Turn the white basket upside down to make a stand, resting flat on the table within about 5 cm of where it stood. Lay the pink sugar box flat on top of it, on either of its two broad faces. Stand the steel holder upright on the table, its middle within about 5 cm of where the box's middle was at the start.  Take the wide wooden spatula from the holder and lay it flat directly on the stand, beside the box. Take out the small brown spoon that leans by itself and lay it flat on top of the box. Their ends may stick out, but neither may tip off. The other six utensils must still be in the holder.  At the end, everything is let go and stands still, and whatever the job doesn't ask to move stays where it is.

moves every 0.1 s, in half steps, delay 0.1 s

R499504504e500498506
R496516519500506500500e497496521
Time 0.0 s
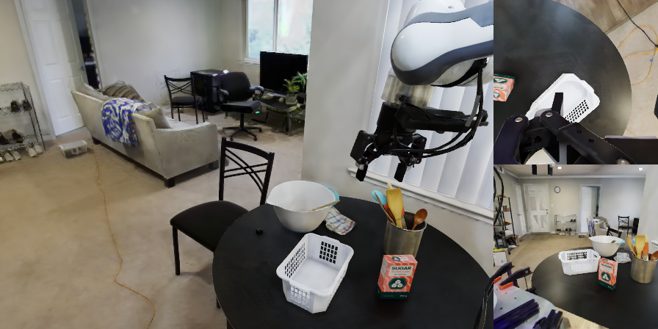C525 R568583402488599499403488481088e624501293

R493536540500516497500e493490546
R488560566500526497500e485486576
R485588587500534494500e477484607
R480616604500540492500e463486635
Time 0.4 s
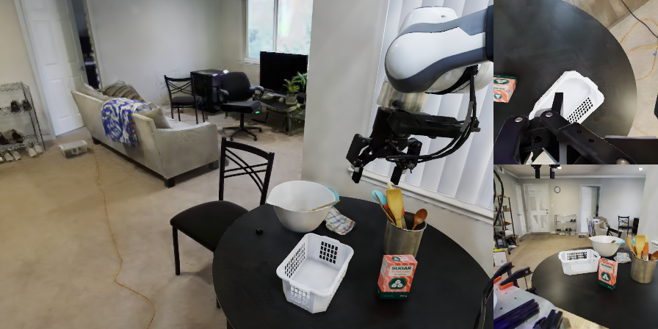C525 R567588406488599500401488488088e622500298

R476642614501546487500e448494656
R475666621504550484500e432506671
R474684623505552483500e415522680
R476700617509554481500e398540681
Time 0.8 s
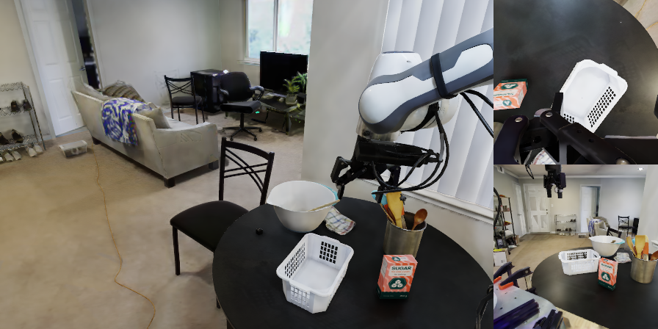C525 R565609421494600504401493510088e616500317

R480712610512552481500e387560676
R486718598516548480500e374578664
R492718585519544479500e366596646
R497710574523538481500e363608624
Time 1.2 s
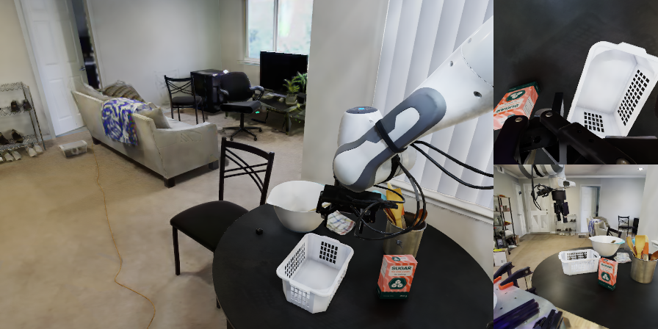C525 R563641433504599510406500535088e602507341

R502698562526532483500e367618603
R508682551526526486500e375622583
R512660541525522488500e387620564
R511636532522516491500e401612545
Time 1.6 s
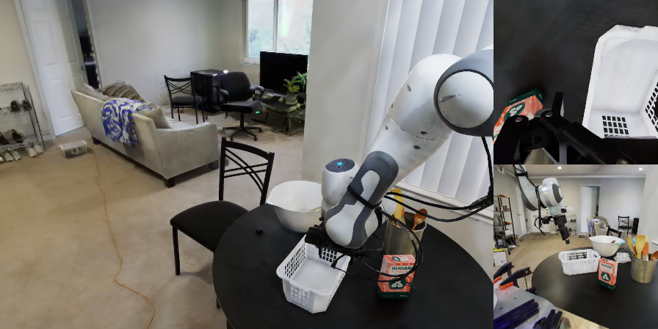C525 R565671439514597519413503550088e584522356

R510610528520512494500e419598532
R507582525517508496500e436580520
R504552522514504497500e457556512
R499524521510502498500e475532504
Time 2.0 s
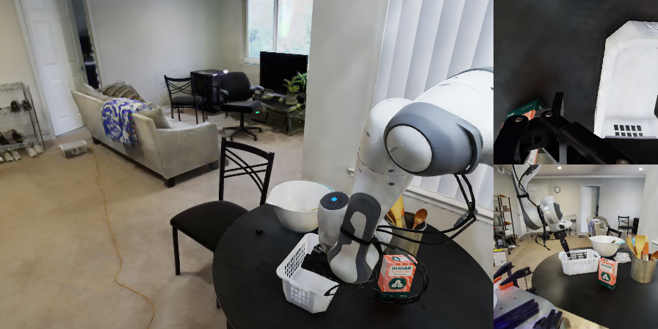C525 R567690440518595526417501555088e572536361

R496506519507502498500
R496496516
R498494514
R499496510
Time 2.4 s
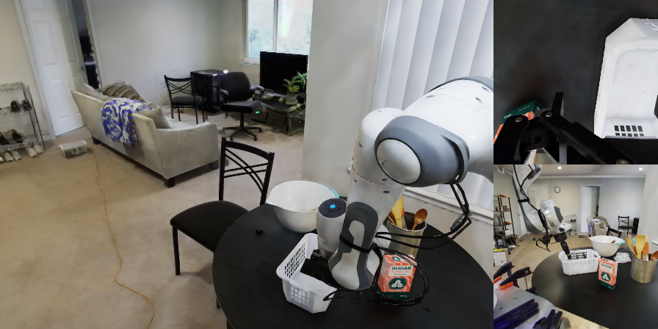C525 R567691441519594527417501555088e570539362

R500496508
R499498507
R499500504
hold
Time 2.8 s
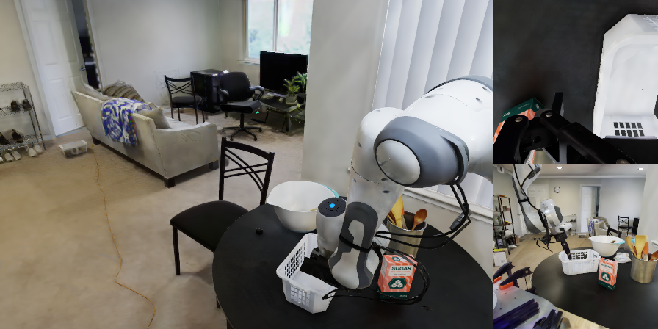C525 R566690442519594528417500556088e570539362

hold
hold
hold
hold
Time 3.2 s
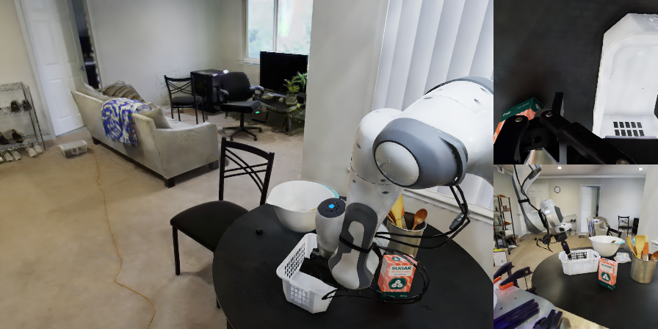C525 R567690443520594528417500556088e569539362

hold
R500516506500500500481
R502532513500500500481
R505546518500500500463
R506552520499500501473
